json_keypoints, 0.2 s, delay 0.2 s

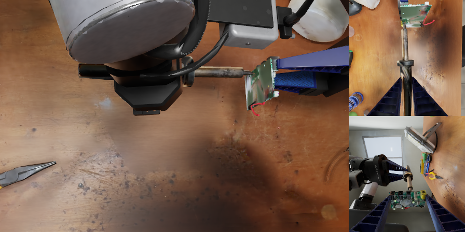R 302 -40 190, 0 100 -1, 0 -1 -100, 67. L 299 87 196, 0 -37 -93, -100 0 0, 21. Camera 154 201 709, 18 -24 -95, -5 -97 23
{"right": {"points": [301.5, -160.4, 191.2, 301.8, -40.0, 233.6, 302.1, -40.9, 146.4]}, "left": {"points": [299.6, 131.2, 307.2, 278.7, 87.3, 195.6, 319.6, 87.2, 195.5]}}

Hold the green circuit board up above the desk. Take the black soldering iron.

{"right": {"points": [301.1, -159.7, 190.9, 301.2, -39.5, 212.9, 301.4, -39.9, 166.4]}, "left": {"points": [299.7, 136.8, 321.6, 289.4, 91.7, 210.5, 309.4, 91.6, 210.5]}}
